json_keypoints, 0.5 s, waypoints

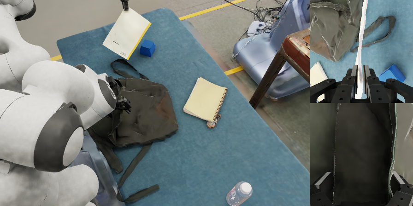R 290 46 112, 31 -3 -95, 90 -31 30, 74. L 511 446 293, -15 -52 -84, 2 85 -53, 8. Camera 172 -516 1048, 25 48 -84, 89 -45 0
{"right": {"points": [252.8, 48.9, 225.6, 248.0, 60.3, 97.3, 332.5, 30.7, 125.9]}, "left": {"points": [528.8, 508.8, 393.7, 511.2, 457.8, 285.6, 510.7, 434.3, 300.3]}}

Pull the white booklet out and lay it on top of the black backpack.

{"right": {"points": [197.5, 69.1, 234.8, 177.3, 87.0, 106.6, 274.0, 53.2, 129.7]}, "left": {"points": [528.6, 509.0, 393.8, 510.9, 454.6, 287.9, 510.5, 437.6, 298.6]}}
